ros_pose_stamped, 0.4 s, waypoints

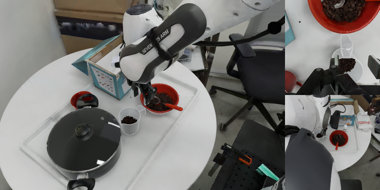R 535 -47 142, -2 -1 -100, -98 20 1, 54. Camera 221 381 749, 39 -54 -74, -81 -58 0
pose: {position: {x: 0.5353, y: -0.0469, z: 0.1424}, orientation: {x: 0.634, y: -0.774, z: -0.002, w: 0.009}}
gripper: {position: 0.0538}

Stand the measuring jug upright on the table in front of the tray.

pose: {position: {x: 0.5469, y: -0.0481, z: 0.1433}, orientation: {x: 0.644, y: -0.765, z: -0.003, w: 0.000}}
gripper: {position: 0.0540}
